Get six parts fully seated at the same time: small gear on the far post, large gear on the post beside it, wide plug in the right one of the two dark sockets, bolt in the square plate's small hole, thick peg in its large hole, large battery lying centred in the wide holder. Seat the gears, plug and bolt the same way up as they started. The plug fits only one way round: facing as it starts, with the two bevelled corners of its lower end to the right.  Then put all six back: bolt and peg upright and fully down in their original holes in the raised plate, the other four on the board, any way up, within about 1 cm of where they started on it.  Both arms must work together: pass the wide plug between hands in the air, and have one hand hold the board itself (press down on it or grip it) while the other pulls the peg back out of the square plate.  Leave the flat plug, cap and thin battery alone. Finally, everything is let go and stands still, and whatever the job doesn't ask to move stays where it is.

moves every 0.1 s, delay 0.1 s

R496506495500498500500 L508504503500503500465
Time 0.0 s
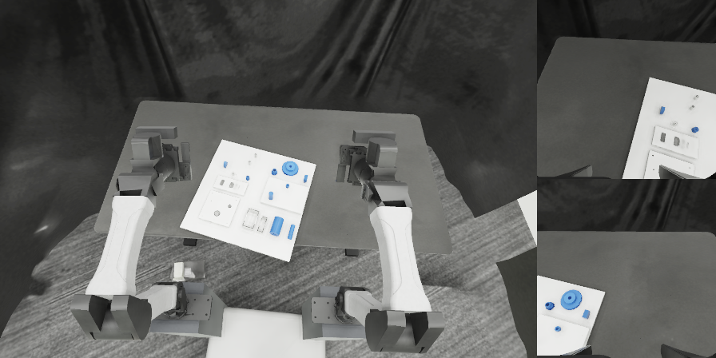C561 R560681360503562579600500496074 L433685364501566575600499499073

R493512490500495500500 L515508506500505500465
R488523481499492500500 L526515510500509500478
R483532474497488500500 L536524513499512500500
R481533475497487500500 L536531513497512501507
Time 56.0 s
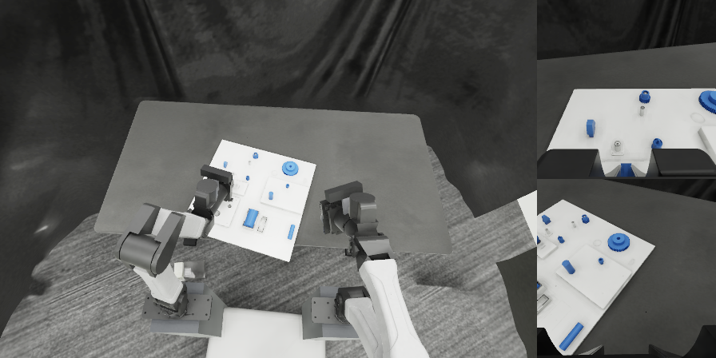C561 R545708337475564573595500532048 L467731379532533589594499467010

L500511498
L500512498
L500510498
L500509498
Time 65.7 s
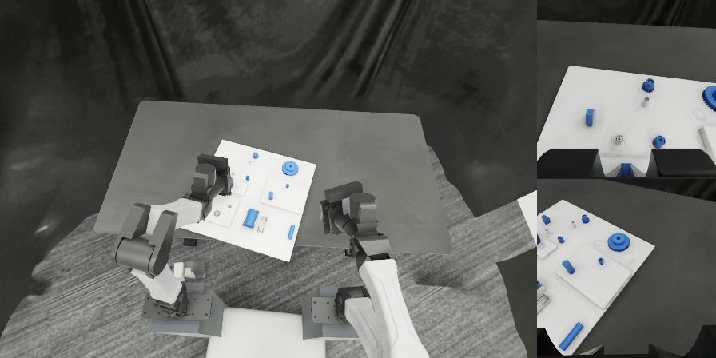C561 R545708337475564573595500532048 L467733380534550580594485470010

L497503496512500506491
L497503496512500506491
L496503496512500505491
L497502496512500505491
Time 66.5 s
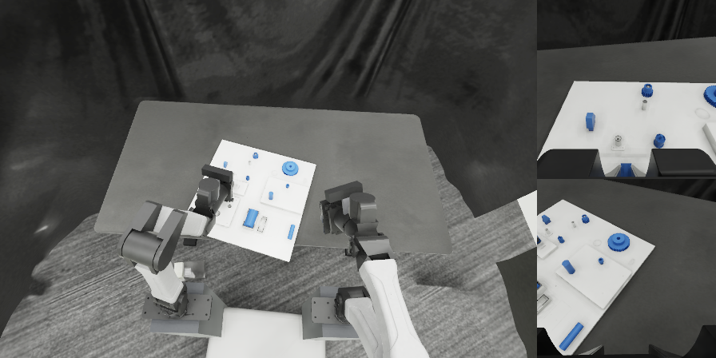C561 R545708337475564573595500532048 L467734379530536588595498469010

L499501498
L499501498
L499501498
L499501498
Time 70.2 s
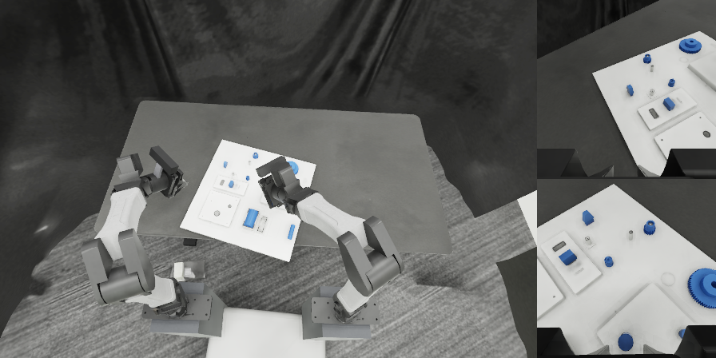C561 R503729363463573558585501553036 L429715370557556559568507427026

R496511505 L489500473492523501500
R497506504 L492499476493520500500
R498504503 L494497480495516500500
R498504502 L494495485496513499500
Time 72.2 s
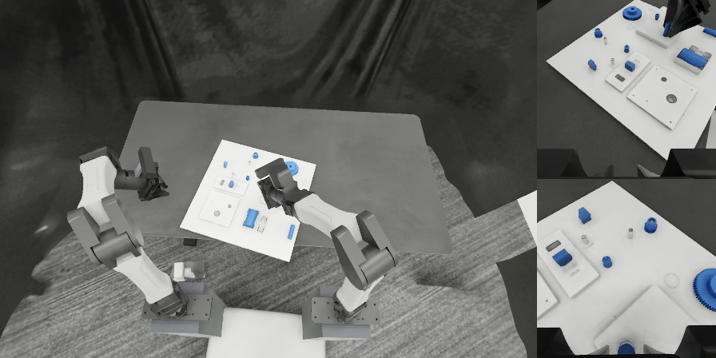C561 R502733364463572559585501552036 L418715361571565527536500407026

hold
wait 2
R500500500500500500464
R500500500500500500464
R500500500500500500477
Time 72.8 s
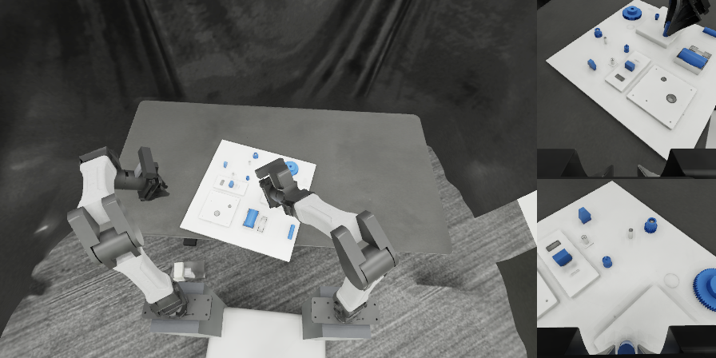C561 R502733364463572559585501552018 L418715361571565527536499407026

R500500500500500500488
R500500500500500500488
R500500500500500500488
R500492500
R500484500
R499475499
R497466499
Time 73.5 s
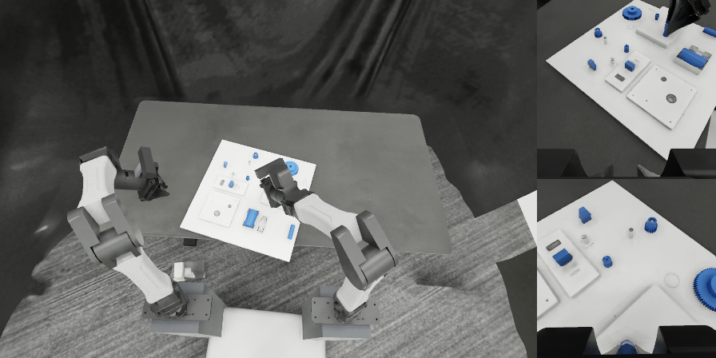C561 R502732364464572559585501552013 L418715361571565527536499407026

R488455496
R479448493
R467454489499496500490
R464465486497494498490
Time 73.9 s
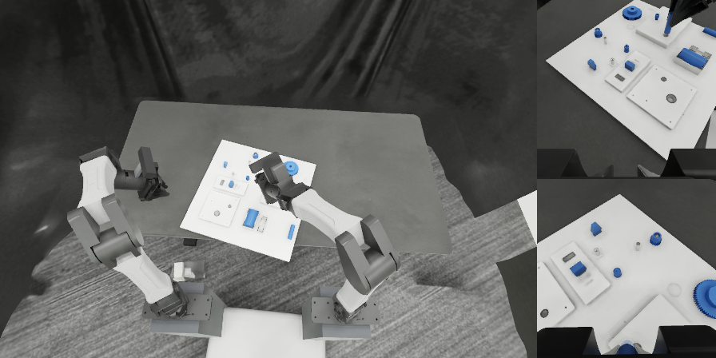C561 R496723363463572558585500553013 L418715361571565527536499407026

R468478485494493495490
R469493484491492493490
R469504483489491490490
R468508481489490489490
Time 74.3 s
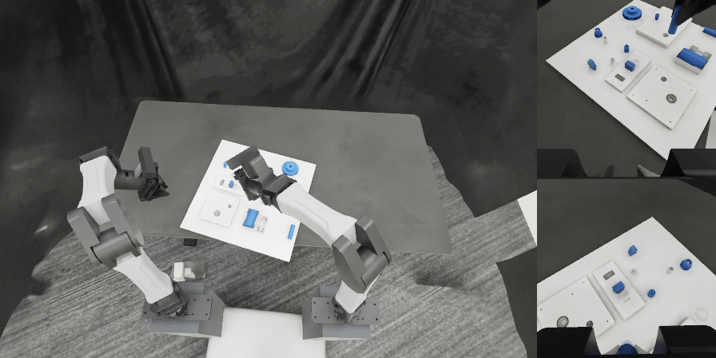C561 R482714360458573553579500562013 L418715361571565527536499407026

R480504485492493492490
R480503486492492493490
R477502486492491492490
R468503488492489492490
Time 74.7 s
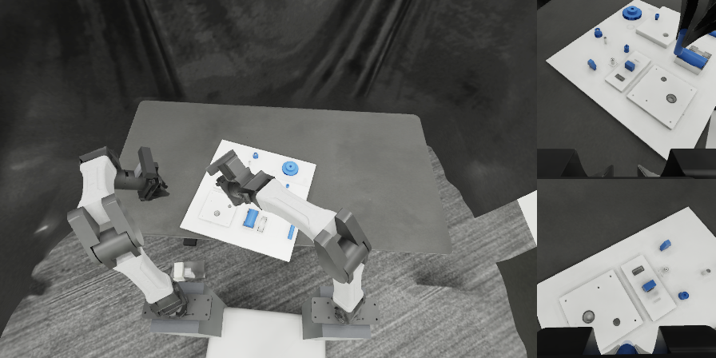C561 R472716356460581543573500569013 L418715361571565527536499407026

R470512486493489493490
R476518483493489493490
R485521485493491494490
R489517491494493495490
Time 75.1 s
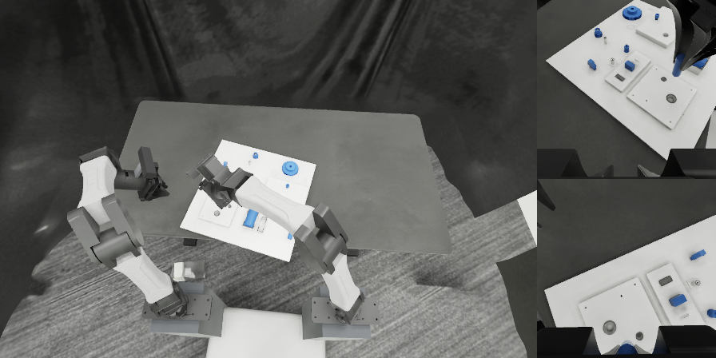C561 R461720352461585535566499575013 L418715361571565527536499407026

R493508495496495498490
R494504497498496499490
R494502498499497500490
R493503498499497500490
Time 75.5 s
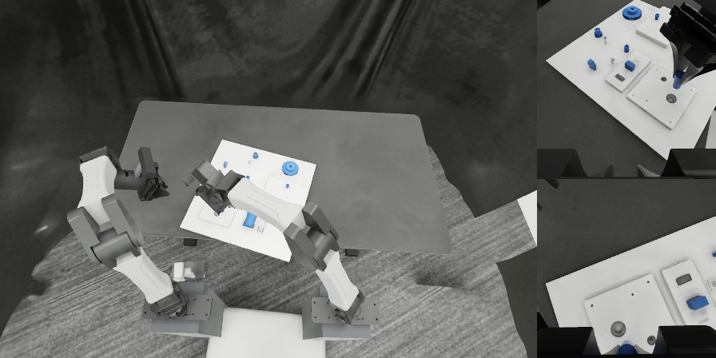C561 R459725351463588530563500578013 L418715361571565527536499407026

R493505499499497500490
R493503499499497500490
R493502499499497501490
R493501499500497502490
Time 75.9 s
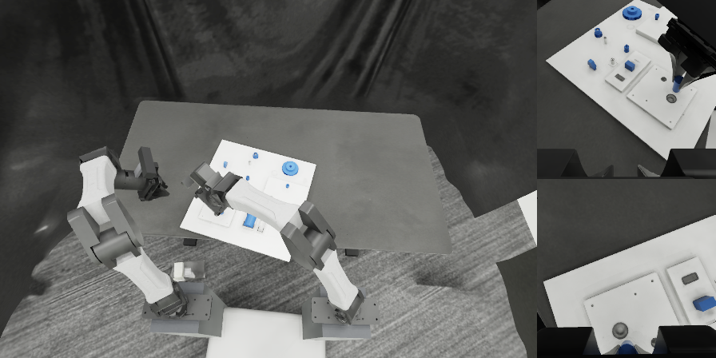C561 R458728350464589529562500578013 L418715361571565527536499407026

R493502499
R493502499
R495502499
R497503498
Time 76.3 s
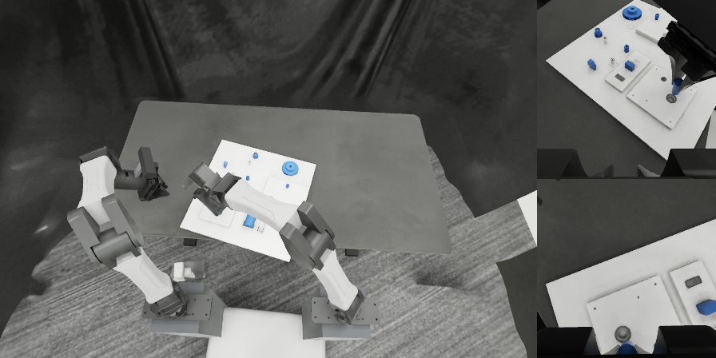C561 R457728350463588529562500579013 L418715361571565527536499407026

R498503499
R498502499
R498502499
R498502499
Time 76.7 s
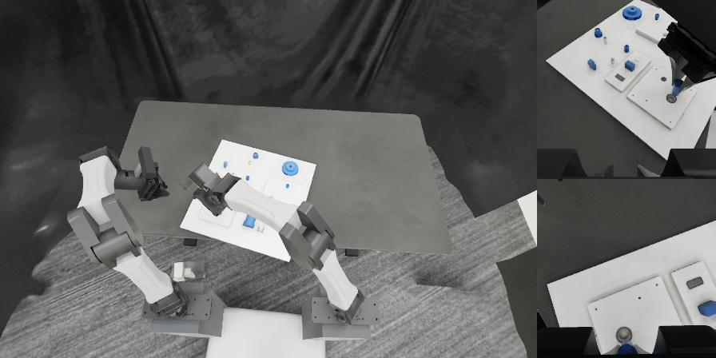C561 R457728350463588529562500579013 L418715361571565527536499407026

R499502499
hold
hold
hold
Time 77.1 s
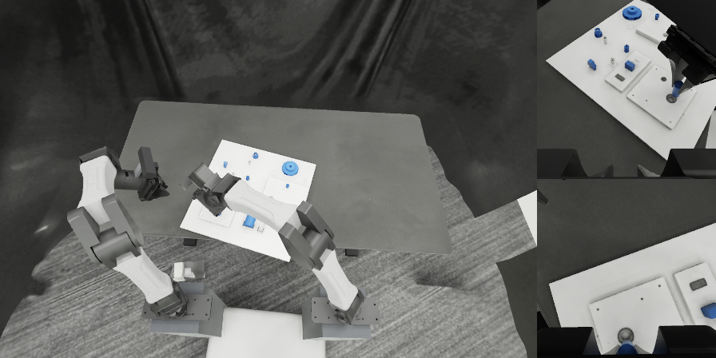C561 R456729350462588528560501580013 L418715361571565527536499407026

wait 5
R500503500
R500506500
R499508499
R499509499
R497508501
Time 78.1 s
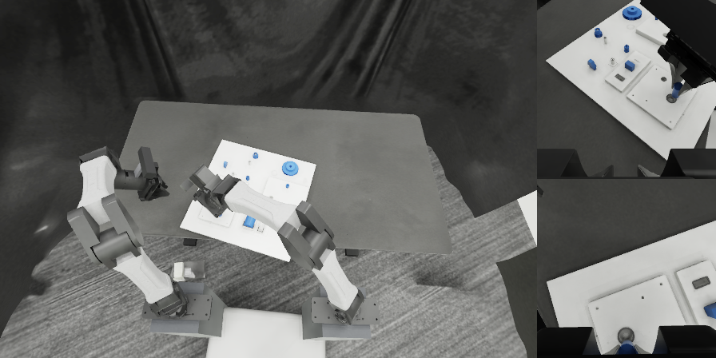C561 R457730349462588528560501580013 L418715361571565527536499407026

R497508501
R498507502
R497507502
R497507502
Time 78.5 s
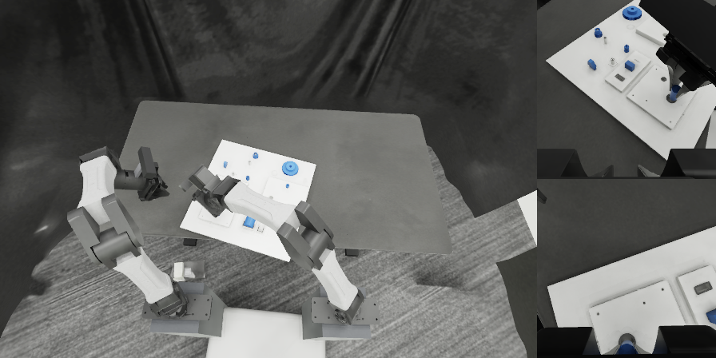C561 R455731350460587529560501580013 L418715361571565527536499407026

R497506502
R499505501498501499490
R499502501499501501490
R499503500502501503490
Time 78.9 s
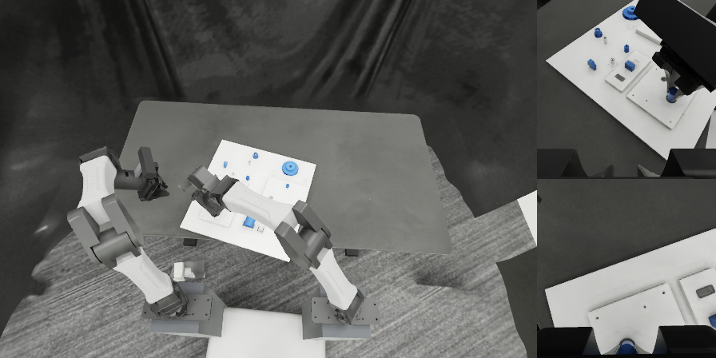C561 R454732351461587529560501580013 L418715361571565527536499407026

R500503499504501506490
R501503499506501508490
R501503499506501509490
R501503499506501508490
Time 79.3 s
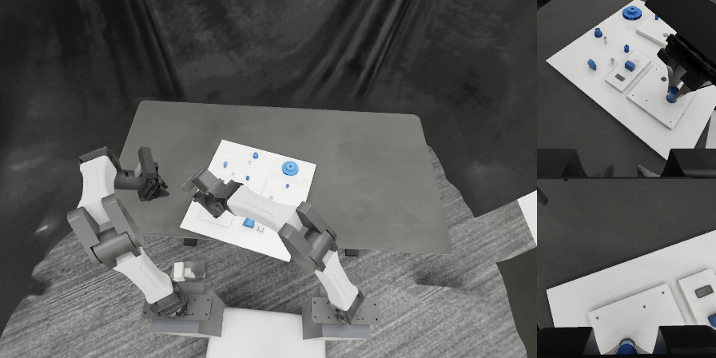C561 R455732350456583533560501580013 L418715361571565527536499407026

R501502499506501508490
R502501499506501508490
R502501498506500509490
R502502498505500507490
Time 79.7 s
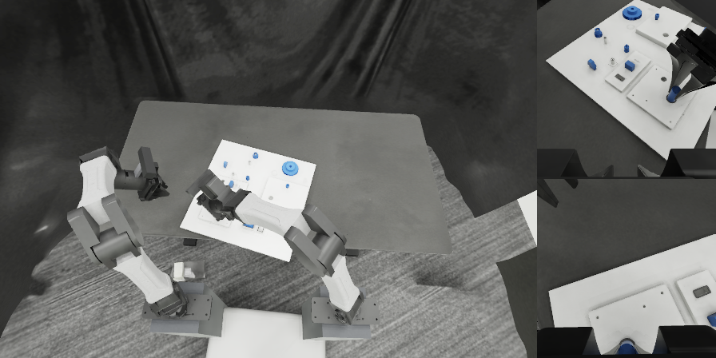C561 R455733350448576538560501580013 L418715361571565527536499407026

R502502498503500506490
R502502498501501503490
R502502498
R502502498
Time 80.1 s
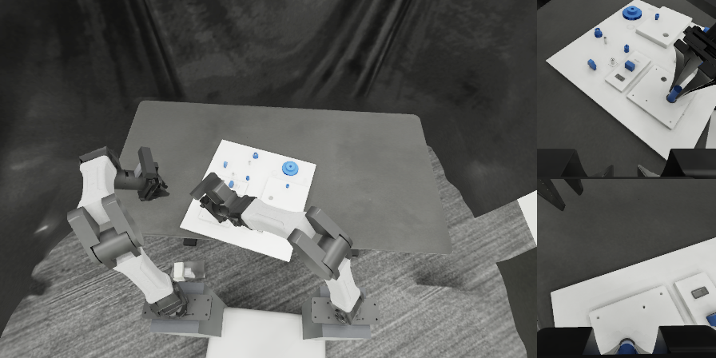C561 R455733350444571542560500580013 L418715361571565527536499407026

R502502498
R502502498
R502502498
R502502498
R502502498
R502502498
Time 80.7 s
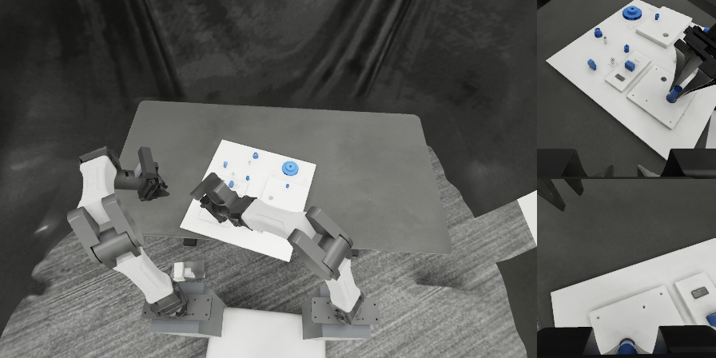C561 R455733350444571542560500580013 L418715361571565527536499407026

R502502498
R502502498
R502502498
R502502498
R502502498499500500517
R502502498499500500517
R502502498499500500517
R499498501
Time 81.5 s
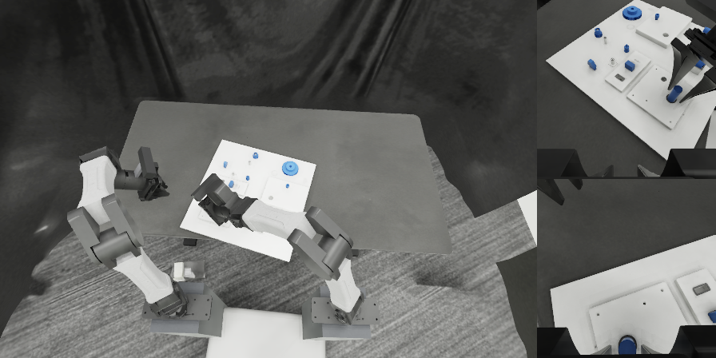C561 R456734349444572541560501580031 L418715361571565527536499407026

R497495503
R497495503
R497495503
R497495503
R499486501
R501478500
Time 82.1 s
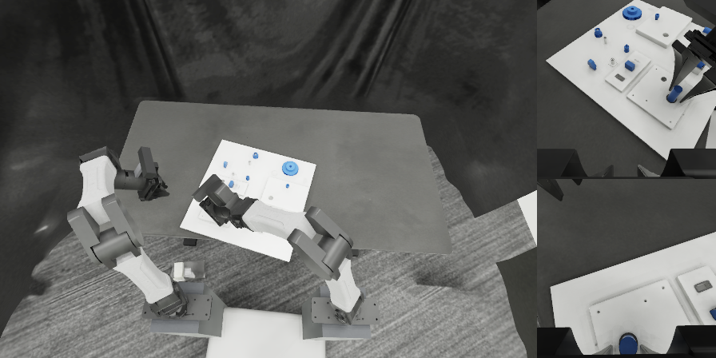C561 R456734349444572541560501580029 L418715361571565527536499407026

R505465497
R507453495
R515444500502501502500
R521443506503502502500
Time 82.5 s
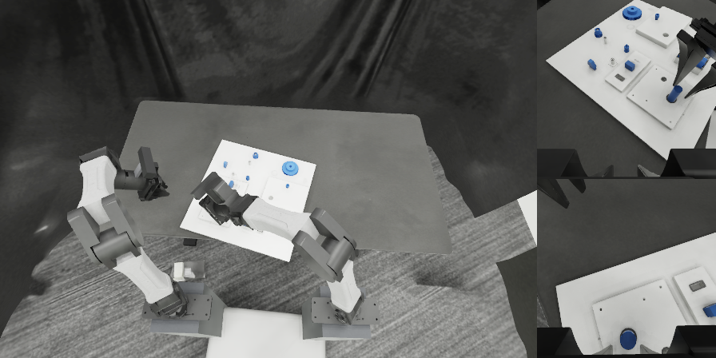C561 R457728348445573540560501580029 L418715361571565527536499407026

R533459510502505501500
R544477515501509499500
R549490515500510498500
R551499512499511497500
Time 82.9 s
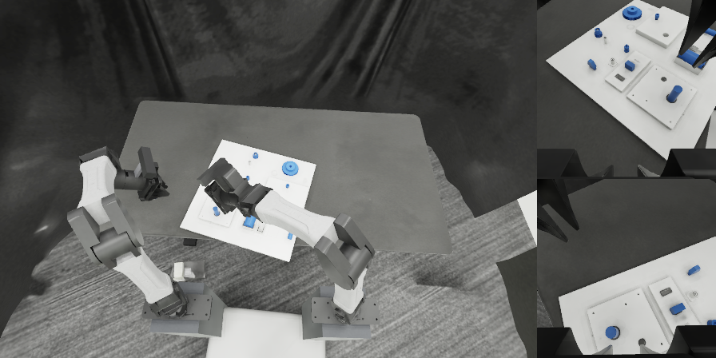C561 R464715352444569545565502576029 L418715361571565527536499407026

R551501511499511497500
R550499512500512498500
R536496508501508499500
R535495509502509499500
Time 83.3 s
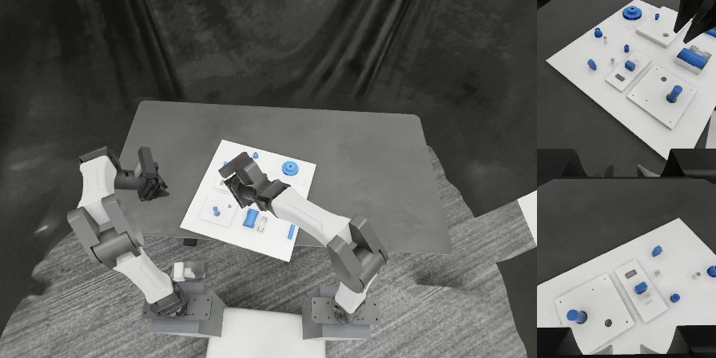C561 R479716357451572550573502568029 L418715361571565527536499407026

R537496510502510500500
R545497512501512499500
R536496511502510500500
R536494512502510500500
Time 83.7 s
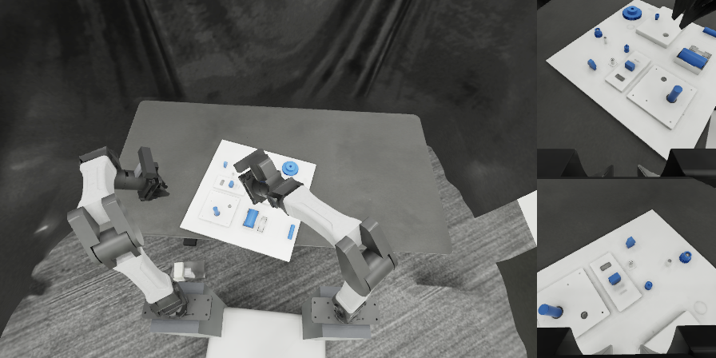C561 R489716361457572554579502561029 L418715361571565527536499407026

R537495510502510500500
R543495512502512500500
R547503514502513500500
R545510514502513500500
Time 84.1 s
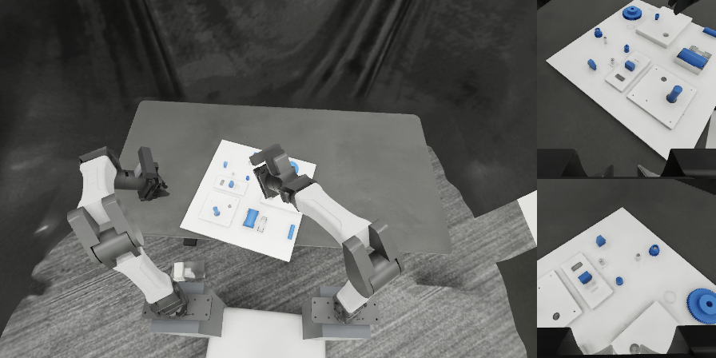C561 R500716365463572558585502552029 L418715361571565527536499407026

R540515512503511500500
R533518512503510500500
R526518513504508500500
R520517513505506501500
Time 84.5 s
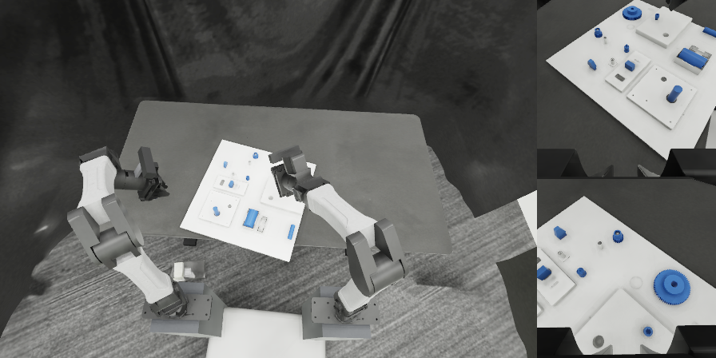C561 R513722368470573561591502542029 L418715361571565527536499407026

R513518512504505500500
R509520511503503500500
R506515509502502499500
R504512508502502500500
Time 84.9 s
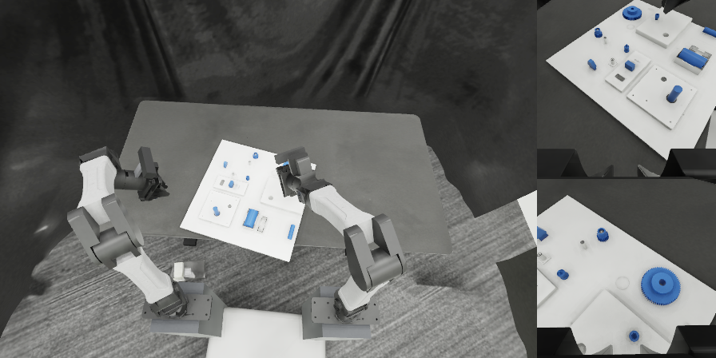C561 R516727371472572563592502539029 L418715361571565527536499407026

R504510507503502499500
R504511507
R504511505
R505512504
